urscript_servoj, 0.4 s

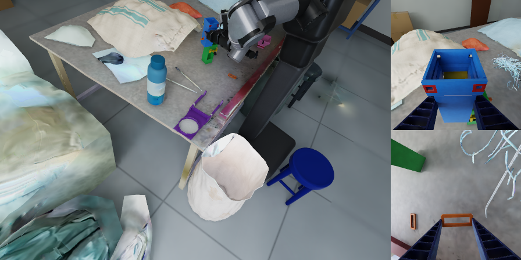R joints -32 -43 54 -116 -42 63 -38, 289 -33 75, 23 44 -87, 28 -89 -37, 53. L joints -30 88 -84 -132 -64 54 -37, 373 228 235, 90 -33 -26, -35 -94 -1, 51. Camera -246 1158 868, 29 -51 -81, -72 -67 17
servoj([-0.5609, -0.7492, 0.9388, -2.0301, -0.7248, 1.0940, -0.6587]) # right
rq_move(125) # right
servoj([-0.5279, 1.5284, -1.4602, -2.3030, -1.1145, 0.9483, -0.6535]) # left
rq_move(130) # left

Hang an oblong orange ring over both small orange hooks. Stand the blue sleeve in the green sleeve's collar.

servoj([-0.4983, -0.7533, 0.8682, -2.0063, -0.7929, 0.9705, -0.6848]) # right
rq_move(225) # right
servoj([-0.5725, 1.3079, -1.4444, -2.3545, -0.8977, 1.1128, -0.3782]) # left
rq_move(230) # left
